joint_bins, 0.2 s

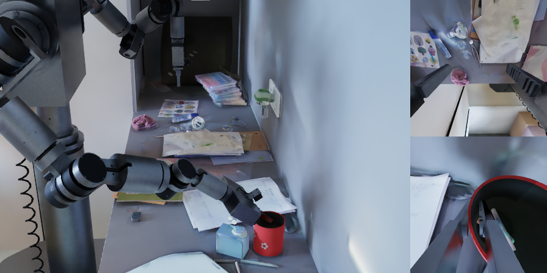R joints 131 -82 22 46 -6 -26 -115, 618 -299 74, 77 17 -61, 22 -98 0, 9. L joints -127 -60 131 -114 -51 116 -54, 383 442 243, 0 0 -100, 0 -100 0, 78. Camera 387 -1431 818, 5 91 -40, 100 -5 0

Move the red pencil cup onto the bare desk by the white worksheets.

128 128 128 128 128 128 128 0 128 128 128 128 128 128 128 251
